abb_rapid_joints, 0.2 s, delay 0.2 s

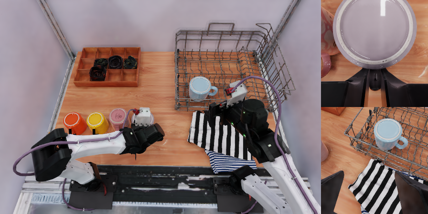R joints 25 39 48 -30 -1 -1, 237 -193 261, 84 40 -36, 43 -90 0, 85. L joints -63 80 41 -26 -43 -50, 211 105 64, 74 4 -67, 0 -100 -6, 16. Camera -166 -1 948, 50 3 -86, 2 -100 -2
T_ROB_R: MoveAbsJ [24.8,38.7,48.2,-29.8,-0.5,-0.6], vmax, fine, tool0;
T_ROB_R: g_MoveTo 85.1;
T_ROB_L: MoveAbsJ [-62.6,79.7,41.2,-25.6,-43.3,-50.5], vmax, fine, tool0;
T_ROB_L: g_MoveTo 15.6;

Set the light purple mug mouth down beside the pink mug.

T_ROB_R: g_MoveTo 85.9;
T_ROB_L: MoveAbsJ [-62.7,81.9,38.9,-18.6,-43.6,-50.5], vmax, fine, tool0;
T_ROB_L: g_MoveTo 0.0;
